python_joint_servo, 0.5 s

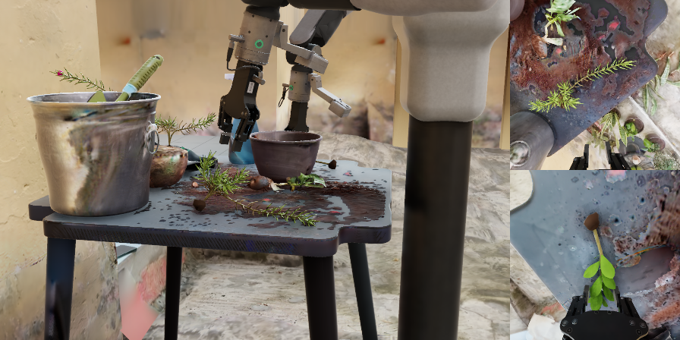R joints -76 117 33 -113 -22 -1 47, 309 -301 38, 11 -6 -99, 51 86 1, 40. L joints -34 70 42 -113 26 -14 -77, 393 288 160, 25 -6 -97, -62 75 -21, 28. Camera 244 1334 323, 10 -97 -20, -99 -10 0
right.servo_j([-1.322, 2.047, 0.573, -1.981, -0.389, -0.017, 0.814])
right.gripper.move(0.040)
left.servo_j([-0.591, 1.227, 0.737, -1.973, 0.446, -0.238, -1.344])
left.gripper.move(0.028)

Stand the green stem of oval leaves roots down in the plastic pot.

right.servo_j([-1.383, 2.085, 0.581, -1.936, -0.395, 0.002, 0.770])
left.gripper.move(0.027)
